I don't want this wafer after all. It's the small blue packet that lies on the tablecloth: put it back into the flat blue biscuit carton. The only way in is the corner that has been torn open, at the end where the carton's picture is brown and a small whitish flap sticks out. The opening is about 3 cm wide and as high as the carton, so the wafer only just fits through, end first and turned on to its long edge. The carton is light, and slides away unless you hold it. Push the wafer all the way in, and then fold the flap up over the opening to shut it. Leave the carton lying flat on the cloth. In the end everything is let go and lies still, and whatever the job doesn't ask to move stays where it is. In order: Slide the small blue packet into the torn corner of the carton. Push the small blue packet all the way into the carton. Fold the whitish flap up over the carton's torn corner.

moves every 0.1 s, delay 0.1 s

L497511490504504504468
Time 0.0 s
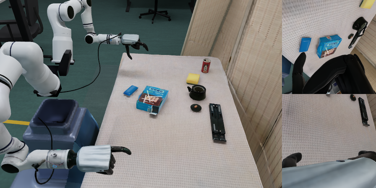C538 R479670372546567558587452486105e401600355 L499671564541573445585448495101e420601591

L493521480508508508468
L495514484505506506489
L495514484505506506500
L493522480508508508500
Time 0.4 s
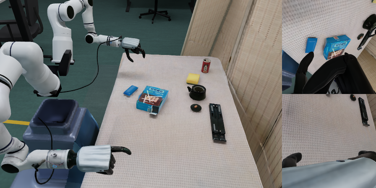C538 R479670372546567558587452486105e401600355 L498677558531580449588456484069e422600590

L495515484504506506500
L495515484504505507500
L493521479508508509500
L495514484505506506500
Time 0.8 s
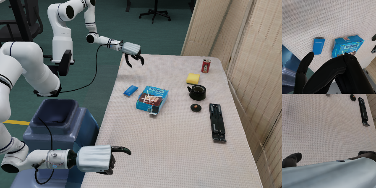C538 R479670372546567558587452486105e401600355 L495684551518588455590467472069e427599589

L495515485505506506500
L493522480508508508500
L495514483504506506500
L495513485503504506500
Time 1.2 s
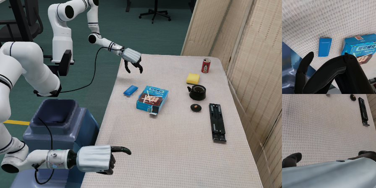C538 R479670372546567558587452486105e401600355 L493691544505592462590479461069e432599587

L494516486506505506500
L494516482505506506500
L496509489502504504500
L497507491501503504500
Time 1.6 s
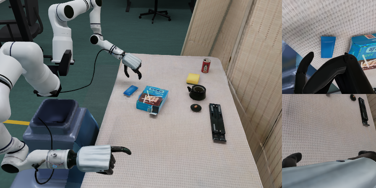C538 R479670372546567558587452486105e401600355 L491697539496595469588489454069e436599585

L497508492503503504500
L497508491503503503500
L497507492502503502500
L497506494501502502500
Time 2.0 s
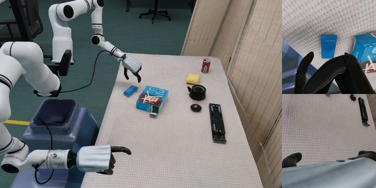C538 R479670372546567558587452486105e401600355 L490700536491596473586494450069e439599584

L498505494502502502500
L498506495502502503500
L497506493501502503500
L498504496
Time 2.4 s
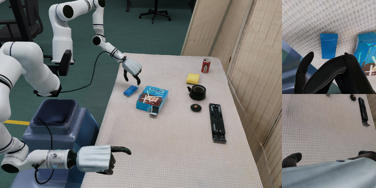C538 R479670372546567558587452486105e401600355 L490702534487596475585498447069e441600582

L499501498
hold
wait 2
L500503501
L501506502
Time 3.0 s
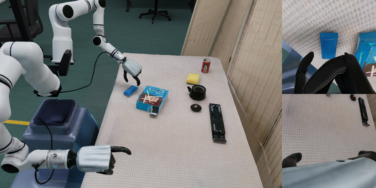C538 R479670372546567558587452486105e401600355 L490703533486596476585499447069e442600582

L501506501
L500506502
L500507503
L500506503
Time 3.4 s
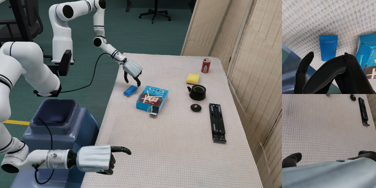C538 R479670372546567558587452486105e401600355 L490705534486596476585499447069e442602582

L501506502
L501507502
L500506502
L500506501
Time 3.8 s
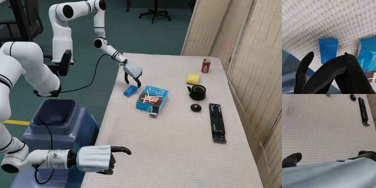C538 R479670372546567558587452486105e401600355 L491707534486596476585499447069e442604581

L500507501
L499506501
L499506501
L500507501
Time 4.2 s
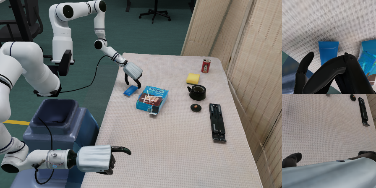C538 R479670372546567558587452486105e401600355 L491709535486596476585499447069e442605581

L499506501
L499507501
L499508500
L499506500
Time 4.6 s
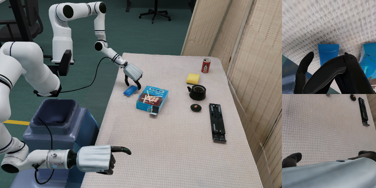C538 R479670372546567558587452486105e401600355 L491712535486596476585499447069e442608581

L499506500
L500507501
L500506501
L500503501
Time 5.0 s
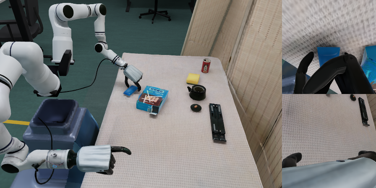C538 R479670372546567558587452486105e401600355 L491714535486596476585499447069e442610580

hold
hold
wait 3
L500501500500501500460
L500501500500501500460
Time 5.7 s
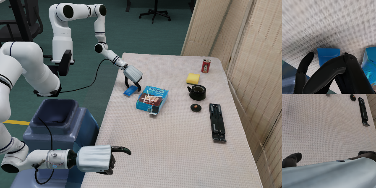C538 R479670372546567558587452486105e401600355 L491715535486596476585499447056e442610580

L500501500500500500460
L500500499500500500469
L500500500500500500469
L500500500500500500469
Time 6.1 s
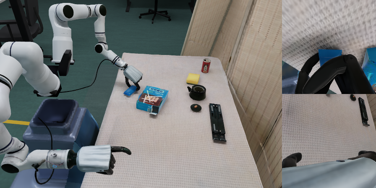C538 R479670372546567558587452486105e401600355 L491715535485596476584499446036e442610580

hold
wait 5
R505502513504500503460 L501485499
R510504526508501507460 L501470499
R513504532509501508478 L503462498
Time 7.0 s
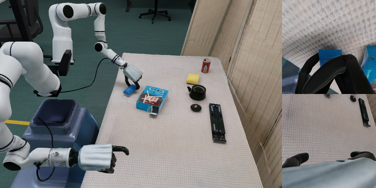C538 R480670376544566560588455484072e402599355 L490711535485596476584500446036e442608581

R508502518505501505494 L501476499
R508503519505501505500 L504483495500502496490
R511505527508501507500 L507483491500504493490
R514504534510501507500 L508480489500504491490
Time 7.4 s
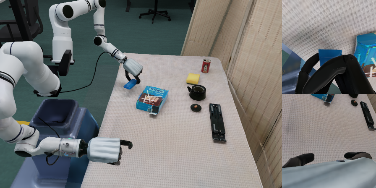C538 R484672386539564566591466479058e406597355 L492701534488597477583497445036e442600582

R513504531509501508500 L509483489500504490490
R513505533510501508500 L510487486499504489490
R513505532509501508500 L511489486500505488490
R513505533510501508500 L511489485500505488490
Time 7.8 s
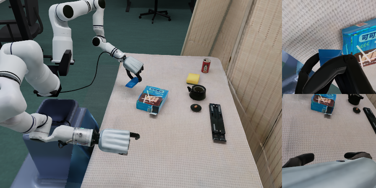C538 R490674399534559574594479474058e412598356 L496695529502597478578485439036e441602582

R513504533510501508500 L512488485500505488490
R513504533509501508500 L512488485500505489490
R512504534510501508500 L512488486500505489490
R512505535510502509500 L512488485500505488490
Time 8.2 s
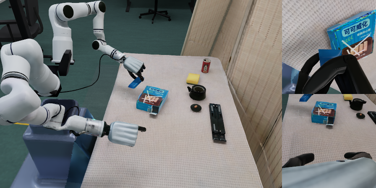C538 R495676412528552581595494470058e421600358 L500690523516596478570473433036e441607581

R511505534509501509500 L512489485500505488490
R509503535510501508500 L512489485500505488490
R508504535510501508500 L512487485500505487490
R507504534510501508500 L511487485500505488490
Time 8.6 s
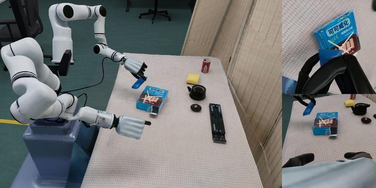C538 R499678426524544587594510468058e431602363 L505686517531592477559462429036e442613579

R506503534510501508500 L512488485500506488490
R504503535510501509500 L513487484500506487490
R503502533509501508500 L512488485500505488490
R503502533509501508500 L511488485500505489490
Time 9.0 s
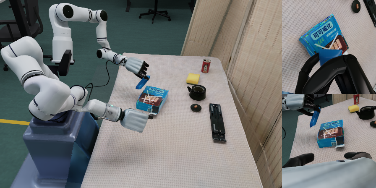C538 R501679440521534592592525469058e439604368 L510681512545585474546453424036e443618576

R503503535510501508500 L512488484501506488490
R502502534509501508500 L512488484500505488490
R501502534509501508500 L506493491500503494490
R502502536510501508500 L502497496
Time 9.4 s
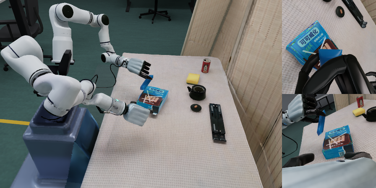C538 R503680454520524595587540472058e446606375 L514677506556578472533448421036e445622572

R501502534509501508500 L501499499
R502502534509501508500
R502502534510501508500
R501502532509500508500
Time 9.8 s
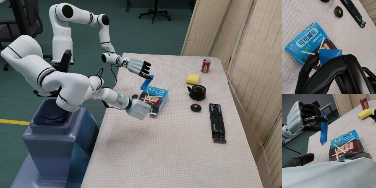C538 R504681467520513597582553476058e451608381 L515676506556578471532448421036e446622572

R500501520505500505500
R500500516504500504500
R501501516505501504500
R501500517505500504500
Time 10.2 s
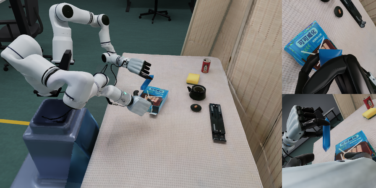C538 R504682476519507598577561480058e454610386 L515676506556578471532448421036e446622572

R500501514504500503500
R500500511503500502500
R500501509502500502500
R501500508502500502500
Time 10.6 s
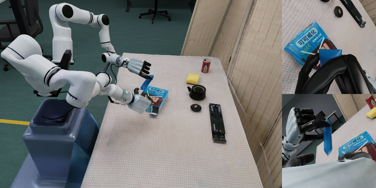C538 R504682481519503598575565483058e455611389 L515676506556578471532448421036e446622572

R500500508502500502500
R500500508502500502500
R500500508502501501500
R500499505
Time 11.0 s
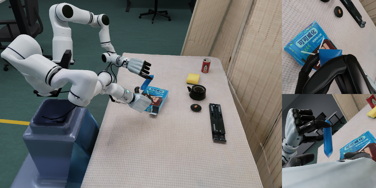C538 R505683483520501598573567485058e456612390 L515676506556578471532448421036e446622572

hold
hold
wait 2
R502501510501499498500
R503502517501499496500
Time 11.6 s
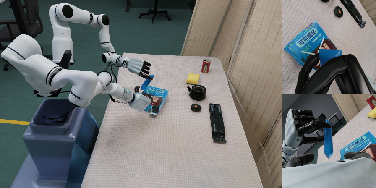C538 R505683485520500598573567485058e456613391 L515676506556578471532448421036e446622572

R502503519501499496500
R501502511
R501500508
R502500508
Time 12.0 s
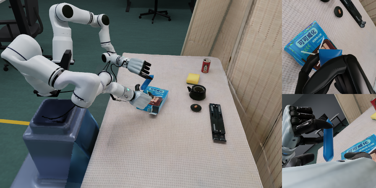C538 R506683491519498598576564486058e457617396 L515676506556578471532448421036e446622572

R502500509
R501501508
R501500507
R501500507
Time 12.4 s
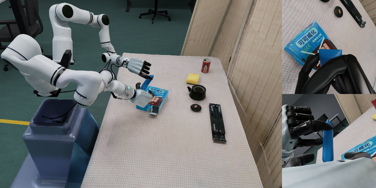C538 R506683494519498598576563486058e458617399 L515676506556578471532448421036e446622572

R502500507
R501501505
R500501502
hold
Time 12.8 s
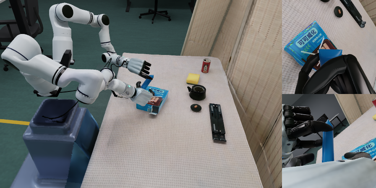C538 R507683496519498598576564486058e458617401 L515676506556578471532448421036e446622572

hold
hold
R500500500500500500460
R500500500500500500460
R500500500500500500474
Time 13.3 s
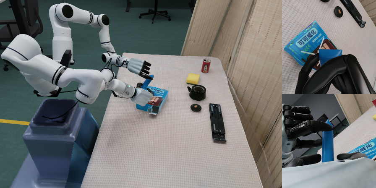C538 R507683496519498598576564486022e458617401 L515676506556578471532448421036e446622572

R500500500500500500487
hold
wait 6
L500500501500500500530
L500500501500500500530
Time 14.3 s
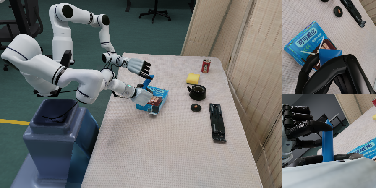C538 R507683496519498598576564486008e458617401 L515676505556578471532448421036e446622572

L500500500500500500519
L498500498500500500505
L498500498
hold
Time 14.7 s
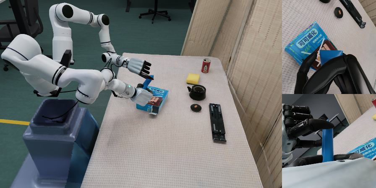C538 R507683496519498598576564486008e458617401 L515676506556578472532448421054e446621572

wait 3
L496488508
L493476516
L495475518
R502503493493499497496 L498490513500497506500
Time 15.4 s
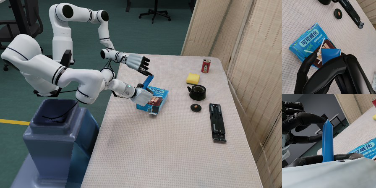C538 R507683496519498598576564486008e459617401 L513670509556578471532447421054e445616575

R505505486487498494496 L501502511500494512500
R507505483484497493496 L504509509500493515500
R507505483484497493496 L506512507500492516500
R507505483485498493496 L507515505500492516500
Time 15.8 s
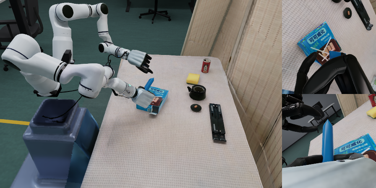C538 R509685491516515598581554478008e461613403 L514672514544586475548454425054e445608578

R506506482485498493496 L507515504500493516500
R506506483484498492496 L507517502500493516500
R507505483484498492496 L507518500500492516500
R506505484485497493496 L506520494500492517500
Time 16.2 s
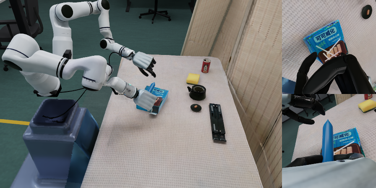C538 R511688483516535592587539470008e463609408 L516679516524595479566468432054e448603577

R506506483485498493496 L506521490500493516500
R506506483484498493496 L506522488500493516500
R505506484485498493496 L506522488500493515500
R504503491491499496496 L505513491500496509500
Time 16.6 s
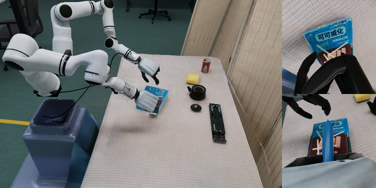C538 R514690476517553583591523467008e464607413 L518689512503598480579486441054e455600570

R503503492492498496496 L504511493500497508500
R503503491492498496496 L504513495500496509500
R503503491492499496496 L504511493500496508500
R503502494493499497496 L503509494500497506500
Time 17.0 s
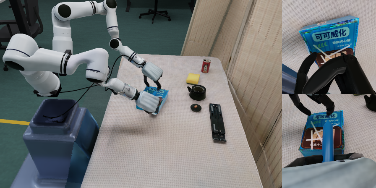C538 R515692472519562576593513466008e464607416 L520694510491598480584496446054e460599565

R502502495494499497496 L502505497501499503500
R502502494495499497496
R502502494494499497496
R502501494494499497496
